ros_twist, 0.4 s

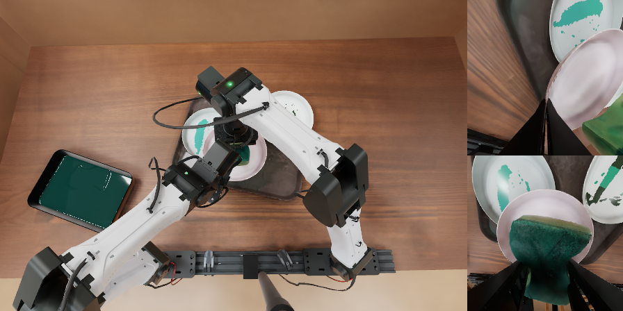R 311 32 139, -3 1 -100, 8 -100 -2, 47. L 227 77 94, 30 -16 -94, 82 -46 34, 3. Camera 61 32 794, 31 1 -95, -2 -100 -1

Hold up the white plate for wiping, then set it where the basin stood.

right_twist: {linear: {x: -0.022, y: -0.050, z: 0.024}, angular: {x: -0.04, y: -0.02, z: 0.01}}
right_gripper: {position: 0.041}
left_twist: {linear: {x: 0.019, y: 0.058, z: -0.004}, angular: {x: 0.01, y: -0.01, z: 0.25}}
left_gripper: {position: 0.000}
